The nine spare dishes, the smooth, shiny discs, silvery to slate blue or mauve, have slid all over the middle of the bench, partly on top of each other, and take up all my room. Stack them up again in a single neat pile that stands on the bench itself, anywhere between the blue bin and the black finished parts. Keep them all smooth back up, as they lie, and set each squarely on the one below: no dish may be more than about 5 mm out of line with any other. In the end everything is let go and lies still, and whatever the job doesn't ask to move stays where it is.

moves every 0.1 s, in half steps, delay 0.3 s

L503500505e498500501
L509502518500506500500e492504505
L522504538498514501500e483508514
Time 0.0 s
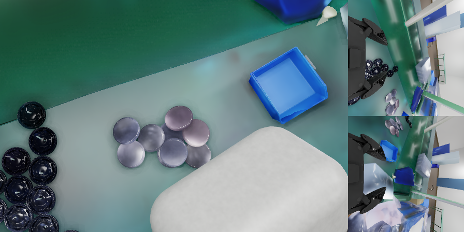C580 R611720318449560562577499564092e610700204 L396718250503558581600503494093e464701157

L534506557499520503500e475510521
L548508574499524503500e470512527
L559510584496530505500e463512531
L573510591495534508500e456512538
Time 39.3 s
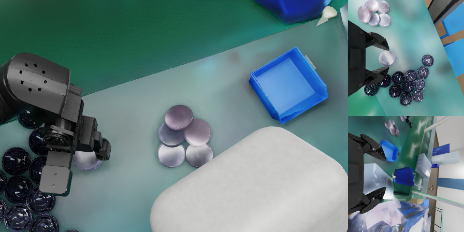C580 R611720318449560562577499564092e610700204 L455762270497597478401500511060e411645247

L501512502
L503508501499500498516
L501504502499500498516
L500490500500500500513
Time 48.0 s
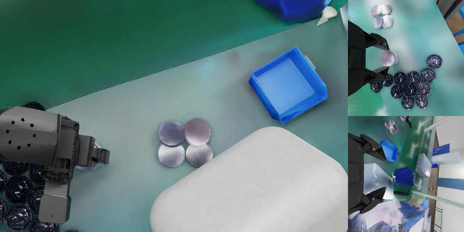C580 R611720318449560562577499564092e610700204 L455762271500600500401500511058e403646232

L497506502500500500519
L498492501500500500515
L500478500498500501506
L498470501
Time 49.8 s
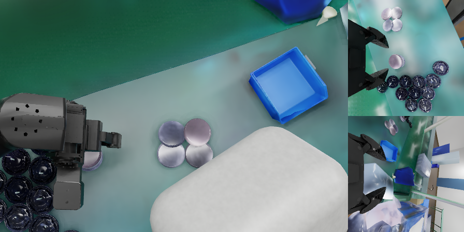C580 R611720318449560562577499564092e610700204 L460758279499600503400499501075e405646237

L576516556502464499500e549542554
L582518547497462499500e555544552
L585518533492458498500e561548551
L591518520489458498500e564550544
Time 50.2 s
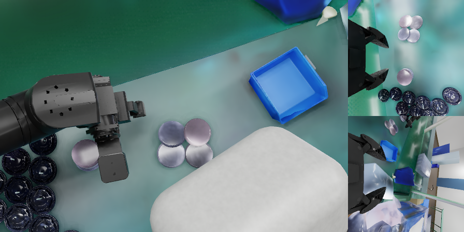C580 R611720318449560562577499564092e610700204 L473760292498600507403500477075e413652246

L589516505487458499500e565550539
L590516488483458499500e567548533
L587512473478462500500e567546526
L583510466477466498500e563544521
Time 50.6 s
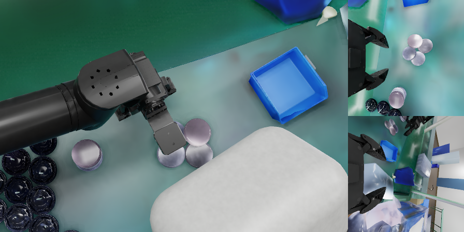C580 R611720318449560562577499564092e610700204 L489763298497600500414498449075e424661256

L577506460477468498500e557538515
L566502458478472500500e553532511
L558498460481478500500e546526509
L543498470486484500500e534520504
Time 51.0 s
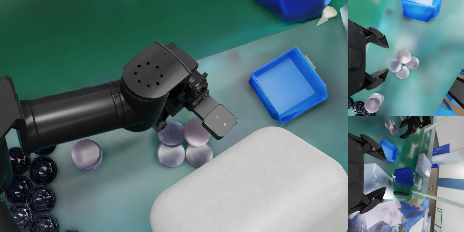C580 R611720318449560562577499564092e610700204 L505765293499599485431488428075e437670261

L527500483490492499500e521512503
L512502492e510506501
L503502498
hold
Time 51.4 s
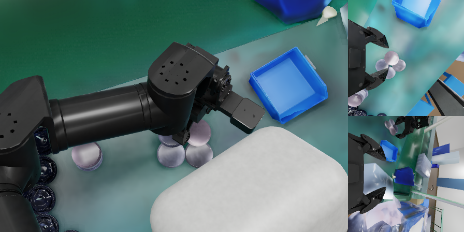C580 R611720318449560562577499564092e610700204 L514765286502596473442479421075e444674263

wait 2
L501510497
L500518496
L498522494499500498500
L497522492
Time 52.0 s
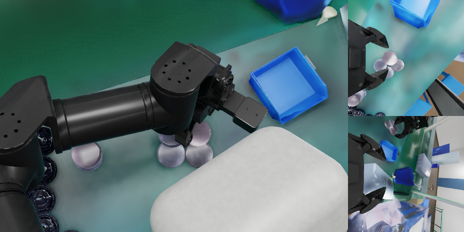C580 R611720318449560562577499564092e610700204 L515765285502596472443478421075e445675263

L497514495
L498512497
L499512498
L498510497498500501473
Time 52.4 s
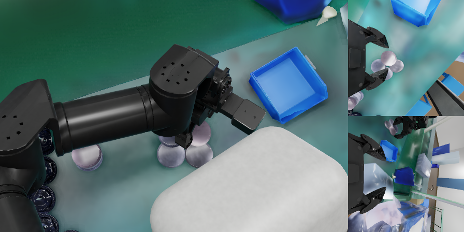C580 R611720318449560562577499564092e610700204 L515769284503596471442478421075e445676262

L501504497497500499473e502514492
L501502497500500500478e499514491
L502502499500498500491
L500490500500500500491
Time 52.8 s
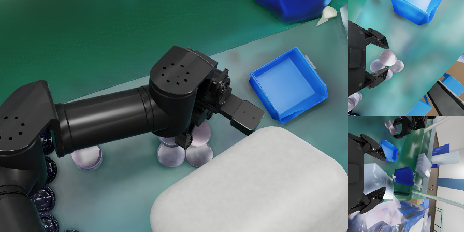C580 R611720318449560562577499564092e610700204 L515770284503596471443478421065e446677261

L499478503500500500491
L499468506
L500466507
L500470507
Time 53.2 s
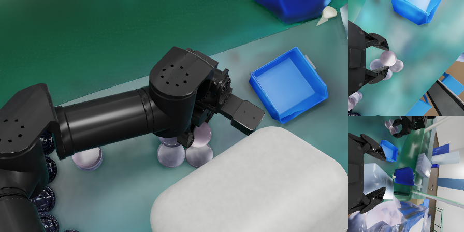C580 R611720318449560562577499564092e610700204 L515769284503595470443477421058e446678261

L502484506
L499494503
hold
hold
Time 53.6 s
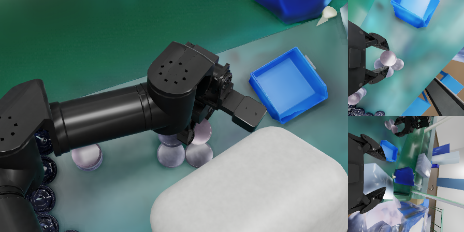C580 R611720318449560562577499564092e610700204 L515764285503596470443477421058e444676262

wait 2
L498498504e497498499
L490500511504506500490e493494500
L478502521509514499490e484486501
L465506527512520500490e476480499
L456506531514524500490e468474499
L445504533516528499490e463468498
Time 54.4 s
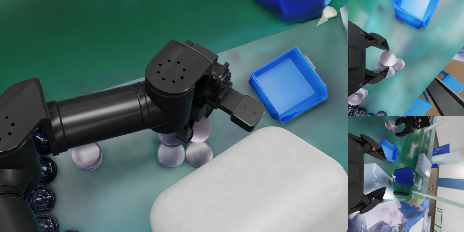C580 R611720318449560562577499564092e610700204 L515763286503596471441479422058e444675262

L437502531516534499490e456462495
L431500526514538500490e455458493
L427498516512540500490e453454490
L422494508509540499490e451452486
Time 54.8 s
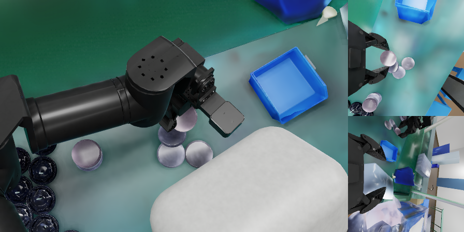C580 R611720318449560562577499564092e610700204 L506764293500598483426488434058e437669261

L416492495506540498490e450450482
L414490481502540499490e453450478
L413488468497540499490e455452474
L414486458494536499490e457452473
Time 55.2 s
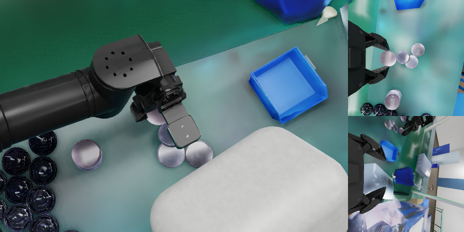C580 R611720318449560562577499564092e610700204 L492763295498600491410495458058e428660259

L414484448492534498490e460454471
L417482442490532499490e463458469
L423480440487526499490e469464470
L432480439487522499490e473468472
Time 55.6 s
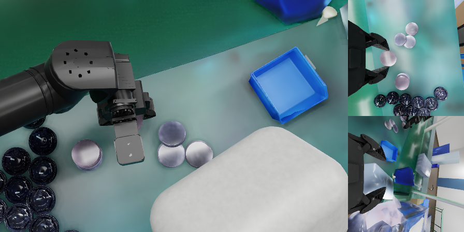C580 R611720318449560562577499564092e610700204 L476760288498599489401496485058e419651254

L438480445487518499490e477474475
L451484450489516498490e481480479
L463488464492510498490e487486484
L478492476496506500490e492492491
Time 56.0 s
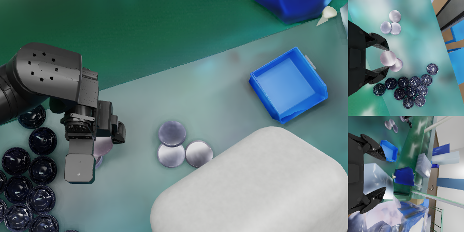C580 R611720318449560562577499564092e610700204 L463757278497598483400497502058e413644249

L489498490e498496497
L497500495
hold
hold
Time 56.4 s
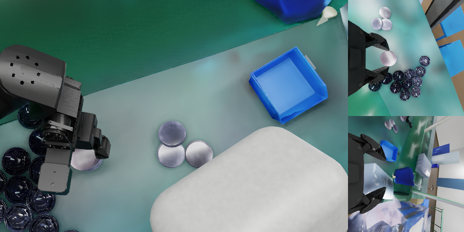C580 R611720318449560562577499564092e610700204 L455754270496597477401499511058e410641246

hold
L499512503
L500522507
L499526510
L499524510
L500520507
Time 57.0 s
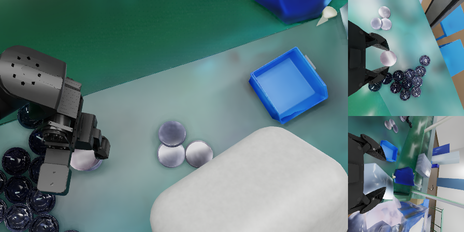C580 R611720318449560562577499564092e610700204 L455755270496597477401499511058e411642246

L500516504
L501514502
L501508502500500500518
L501504502500500500518
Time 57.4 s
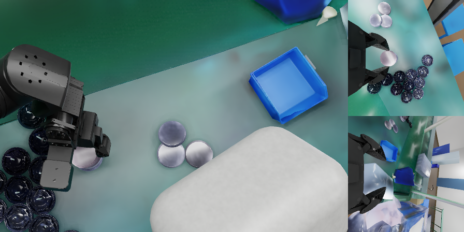C580 R611720318449560562577499564092e610700204 L455759271496597477401499511058e412644248

L501490502500498500515
L501478502500498500506
L500470504
L499470503
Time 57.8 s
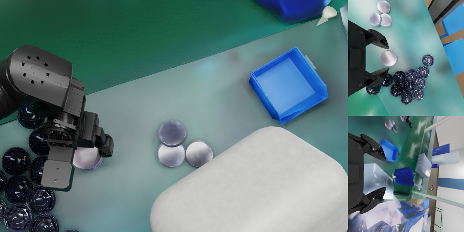C580 R611720318449560562577499564092e610700204 L455760271496597476401499511072e413644248

L499470503
L501478502
L501490502
hold
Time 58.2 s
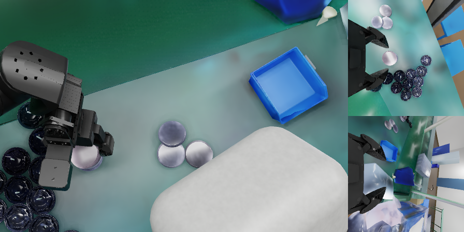C580 R611720318449560562577499564092e610700204 L455755271496597476401498511075e412642247

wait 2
L508502509e509504511
L532514527499498503500e529516534
L567532549500494507500e556536561
L604544559497492507500e583554577
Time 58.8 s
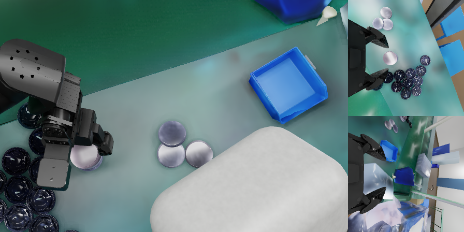C580 R611720318449560562577499564092e610700204 L455753272496597477401498511075e412641248

L636548553496492505500e602566577
L656548540495490503500e613570568
L661540518493490500500e610568553
L639528506492490498500e594556535
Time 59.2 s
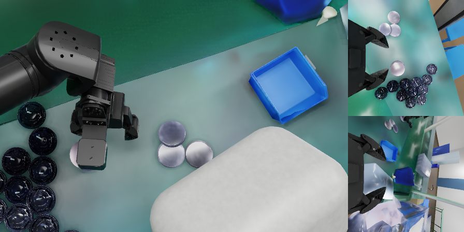C580 R611720318449560562577499564092e610700204 L470759281493597475400494506075e423648258

L593516500494494499500e561536518
L539508501e528516506
L510504501
hold
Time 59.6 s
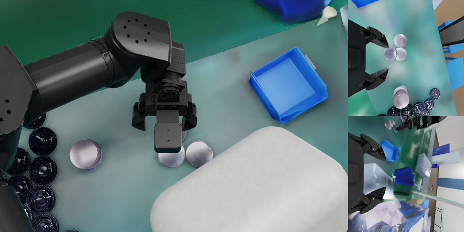C580 R611720318449560562577499564092e610700204 L498766285494595470400493499075e442659268

hold
hold
hold
L500512496
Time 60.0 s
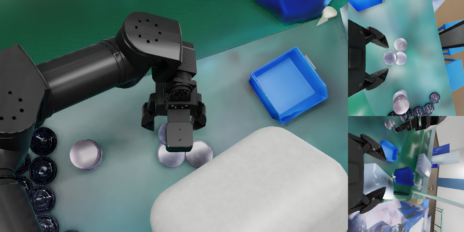C580 R611720318449560562577499564092e610700204 L501766285494595470400493499075e445661269

L500522493
L501528490
L500520493e498528489
L498514494e494528487
L501508494
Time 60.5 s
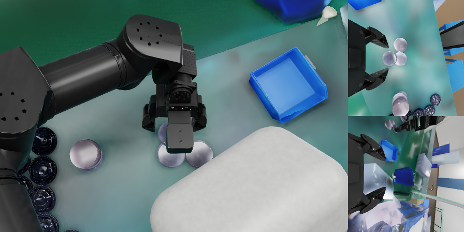C580 R611720318449560562577499564092e610700204 L501769284494595470400494499075e445663268

L499506498499498498473
L497502499499500498473
L498500501500500500478
L498500501500500500489e495514492
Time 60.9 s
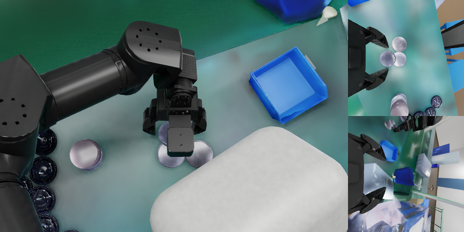C580 R611720318449560562577499564092e610700204 L501771283494595470400493499073e445666267

L499488503500500500489e490512492
L501478502499498498489
L502470503
L500468507
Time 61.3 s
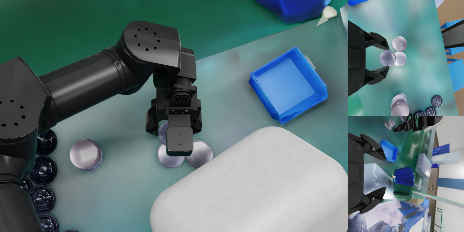C580 R611720318449560562577499564092e610700204 L501771283494595469400493499060e445667266

L500468507
L498468508
L500468507e488498496
L500474507e490504495
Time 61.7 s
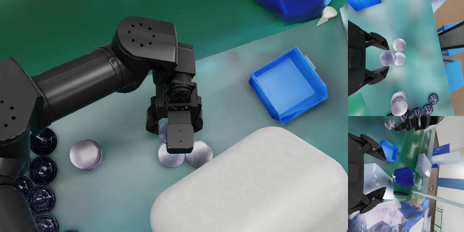C580 R611720318449560562577499564092e610700204 L501766284495595469400494498060e443666266

L504488502
hold
hold
hold
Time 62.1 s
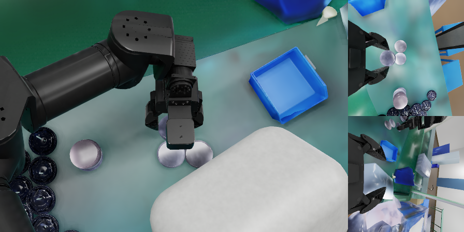C580 R611720318449560562577499564092e610700204 L501761285495595469400494498060e441665266

L481500500503502501490e487494494
L437500502509506503490e455478486
L382496502515508505490e419454471
L343488489518510505490e392434451
L330478469517510504490e381422427
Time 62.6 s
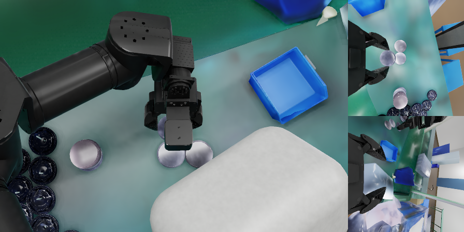C580 R611720318449560562577499564092e610700204 L499761285495595471400494499060e438664264

L346470445515512497490e384422405
L377466427513510494490e397428392
L415466419509508492490e419444393
L452470429507506488490e443460408
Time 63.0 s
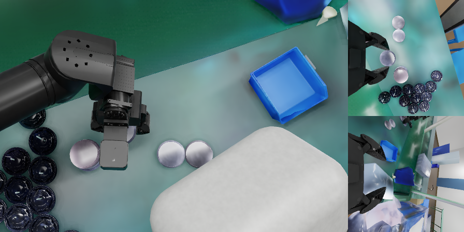C580 R611720318449560562577499564092e610700204 L474759283492598482400492504060e421654256

L478480455503504491490e467476441
L491492482e488490474
L496498498
hold
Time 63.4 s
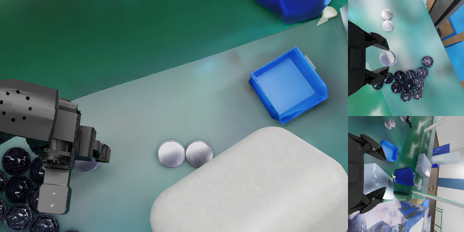C580 R611720318449560562577499564092e610700204 L455753268498599490401499510060e404642235

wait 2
L500508507
L500518514
L500524519
L501524521501498502490
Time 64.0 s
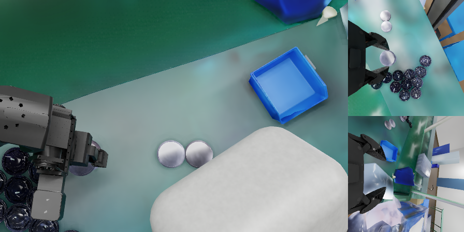C580 R611720318449560562577499564092e610700204 L455752267499600490401500511060e403641233

L501522521
L501512513
L502510506
L501512502
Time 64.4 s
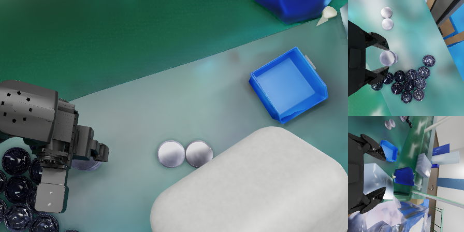C580 R611720318449560562577499564092e610700204 L455756270499600491401500511060e405643236

L501510502500500500516
L501504502500500500516
L501490502500500500514
L500478500500500500506
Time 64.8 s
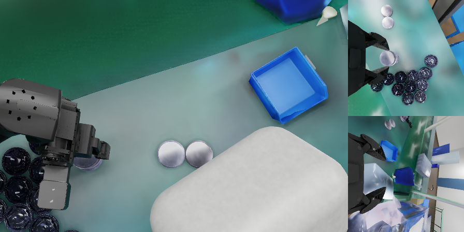C580 R611720318449560562577499564092e610700204 L455758271498600491401499511061e405644238

L499470503
L500468504
L500468504
L501468502
